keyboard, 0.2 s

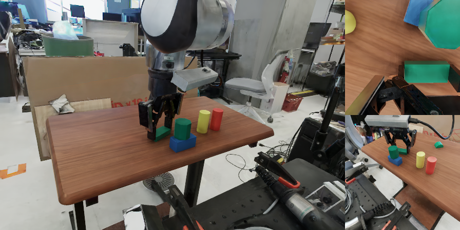R -10 260 477, 0 100 0, -58 0 -81, 60. Camera 273, 4 40 92, 100 -9 0

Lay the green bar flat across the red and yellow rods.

> a2 r11 x40
